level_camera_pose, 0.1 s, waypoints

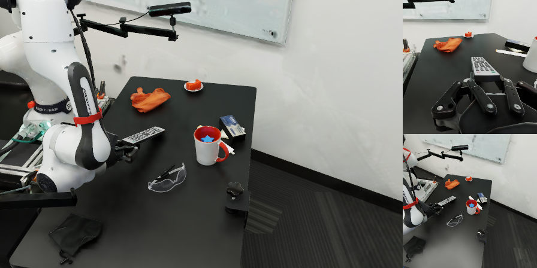R -236 749 873, 45 32 84, 88 0 -47, 49. Camera 819, 0 63 78, 100 0 0
R441687468545532584588500453049

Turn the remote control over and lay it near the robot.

R440691467543537582588500453009
